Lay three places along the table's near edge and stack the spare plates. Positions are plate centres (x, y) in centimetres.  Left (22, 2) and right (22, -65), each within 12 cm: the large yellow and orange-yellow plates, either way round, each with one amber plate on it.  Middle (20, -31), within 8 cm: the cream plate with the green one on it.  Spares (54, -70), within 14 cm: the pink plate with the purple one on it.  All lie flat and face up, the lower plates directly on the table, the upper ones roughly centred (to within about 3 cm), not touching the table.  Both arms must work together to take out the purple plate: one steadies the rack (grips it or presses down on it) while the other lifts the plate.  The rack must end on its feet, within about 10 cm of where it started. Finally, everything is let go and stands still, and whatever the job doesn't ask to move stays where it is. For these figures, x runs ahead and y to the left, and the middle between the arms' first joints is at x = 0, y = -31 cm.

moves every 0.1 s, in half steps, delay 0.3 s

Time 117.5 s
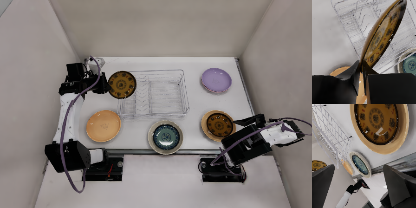C561 R601704330462569561530572437086 L443679373544560567590473465004

L475534428471470454497
L478536428472470451497
L481540426472470451497
L484540426474472450497
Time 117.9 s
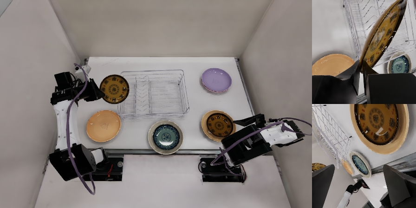C561 R601704330462569561530572437086 L434682365542559569588455486004

L487540427475472449497
L488542426477474448497
L493546425477474448497
L496550426479476447497
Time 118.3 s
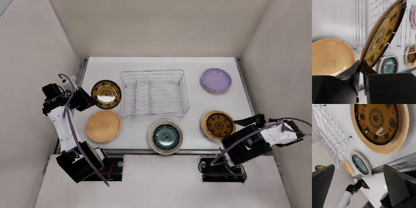C561 R601704330462569561530572437086 L427686358539559570581441505004

L499558428479478447497
L503562430479478447497
L511566434481480450497
L516568438480482453497
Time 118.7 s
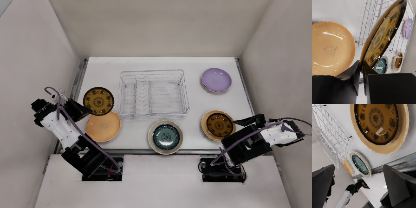C561 R601704330462569561530572437086 L418693347536559572563428528004

L522572447481484457497
L525576452480486460497
L532576461479490469497
L529572468479492476497
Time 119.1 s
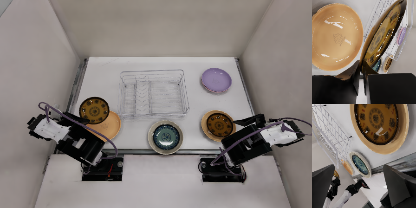C561 R601704330462569561530572437086 L414703338536560571545422544004

L529564475480496482497
L525546480483496482497
L525540483483496482497
L529536485484496484497
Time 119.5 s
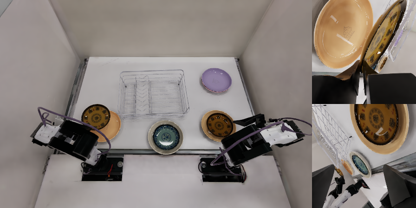C561 R601704330462569561530572437086 L415714334538561569533421551004

L532534486483496482497
L533532485483496482497
L534530486483498482497
L537530487485500481497
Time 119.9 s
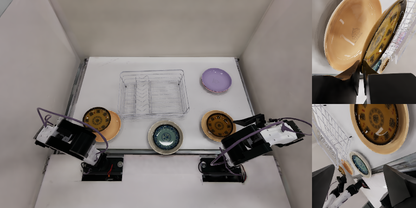C561 R601704330462569561530572437086 L414718333537563568533423554004

L539528486485500481497
L539526486485500481497
L537520487486500483497
L537514487489500483497
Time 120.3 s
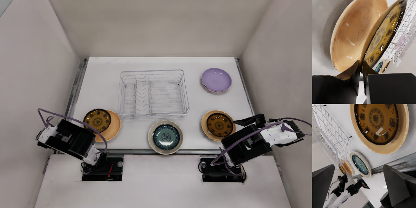C561 R601704330462569562530572437086 L414722333536565567531424558004

L537512487490502482497
L540510488490502482497
L540508488489502481497
L540508488490502482497
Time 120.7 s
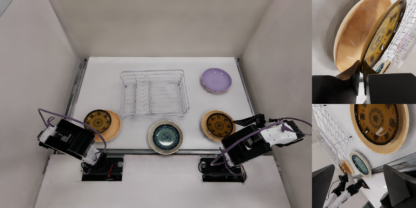C561 R601704330462569562530572437086 L414724333535567566531425559004

L535506488490502482497
L525502490493500486497
L515498494496500491497
L508498497
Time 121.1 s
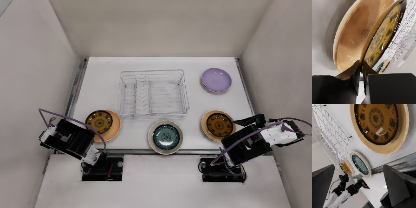C561 R601704330462569562530572437086 L416725332537567564529426560004

L503498498
hold
hold
hold
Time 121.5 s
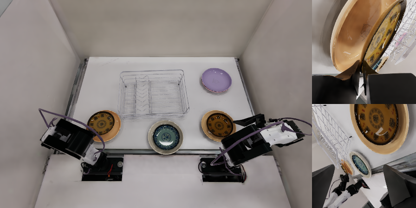C561 R601704330462569562530572437086 L419725331541566563525426562004

hold
L501514502
L504528502499502503497
L504542502
L498548504500502507497
L490536507501500509497
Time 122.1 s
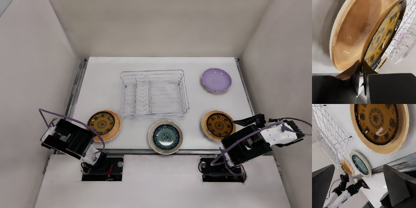C561 R601704330462569562530572437086 L419726331542566562524426562004

L486522507502500511497
L484508508504500509514
L487502509503500508506
L491500508502500506513
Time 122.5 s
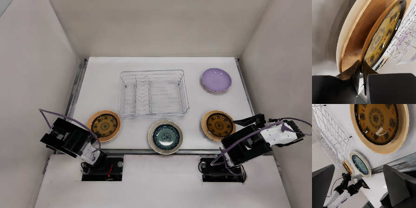C561 R601704330462569562530572437086 L422731331543566561524426563004

L491498511502500506505
L482484498502498506509
L473470485503498508500
L469448480503500508500
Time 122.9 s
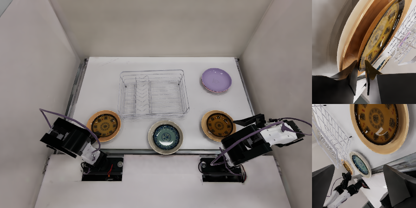C561 R601704330462569562530572437086 L422732331543567561525426563014

L465434478504500509500
L480422482503504508500
L493414486
L499420488499504503522
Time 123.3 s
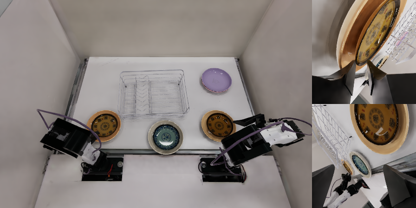C561 R601704330462569562530572437086 L419728330542566562524426563020

L500428490498502501522
L500436490498500501538
L499440491497500502524
L497440492498500504539
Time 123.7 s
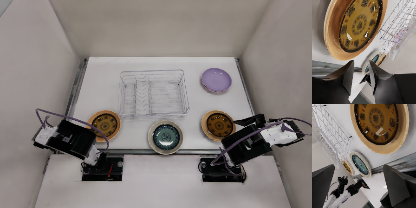C561 R601704330462569562530572437086 L417716329542566562526426561034

L496440493499500506524
L496458493498500504516
L496474493
L496488493
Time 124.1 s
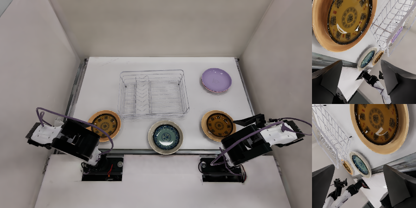C561 R601704330462569562530572437086 L418709328543566562526426562071

L494494494500500507500
L489494495501500509500
L488496496501500509500
L489496498501500509500
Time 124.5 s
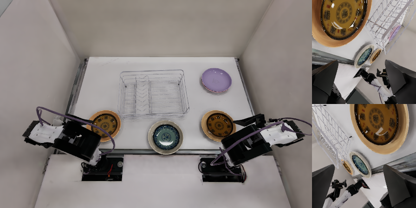C561 R601704330462569562530572437086 L419704328544566561524426562087

L492498498500500507500
L496498498
hold
hold
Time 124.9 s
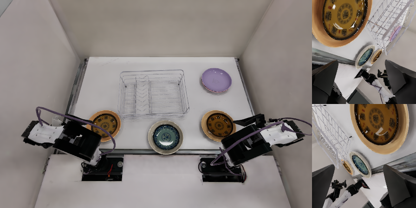C561 R601704330462569562530572437086 L418703328542566562526426562087

hold
hold
hold
hold
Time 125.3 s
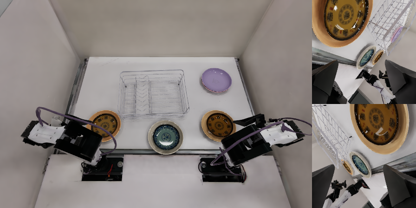C561 R601704330462569562530572437086 L417703328541567562527427562087

hold
hold
hold
hold
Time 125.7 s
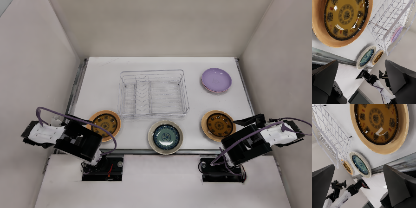C561 R601704330462569562530572437086 L417703328541567562527427562087

hold
hold
hold
hold
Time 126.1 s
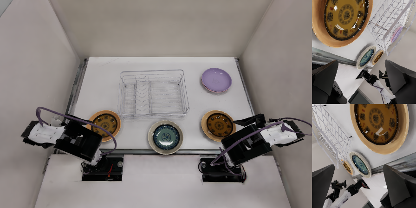C561 R601704330462569562530572437086 L417703328541567561527427562087

done
